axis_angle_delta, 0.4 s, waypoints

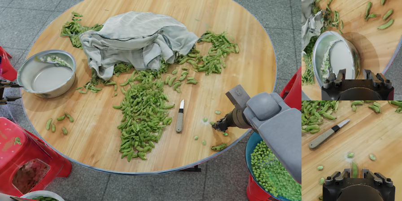R 600 -172 12, 24 39 -89, 85 -52 0, 28. L 418 556 109, 65 -7 -76, -76 6 -65, 42. Camera 100 -210 851, 50 30 -81, 40 -91 -9

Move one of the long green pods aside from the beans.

right position: 0.0 -0.1 -0.1; rotation: 0.70 -0.70 0.15 0.2; gripper: 2.0
left position: 0.0 0.0 0.0; rotation: -0.73 -0.15 0.67 0.1; gripper: 4.2
